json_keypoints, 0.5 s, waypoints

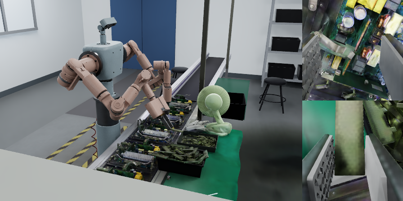R 530 -220 177, 62 -16 -77, -27 -96 -1, 21. L 405 128 134, 1 -1 -100, 40 -92 1, 42. Camera 946 -1677 893, -32 88 -34, 94 34 0
{"right": {"points": [456.1, -200.1, 269.6, 535.5, -199.8, 177.3, 524.4, -239.6, 176.9]}, "left": {"points": [404.2, 128.8, 254.2, 417.3, 99.8, 134.4, 392.4, 156.5, 133.9]}}

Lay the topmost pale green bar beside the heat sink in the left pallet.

{"right": {"points": [393.3, -138.5, 262.7, 456.3, -100.0, 167.1, 464.9, -126.7, 166.1]}, "left": {"points": [409.9, 107.0, 274.2, 430.3, 82.8, 154.4, 391.2, 130.8, 154.0]}}
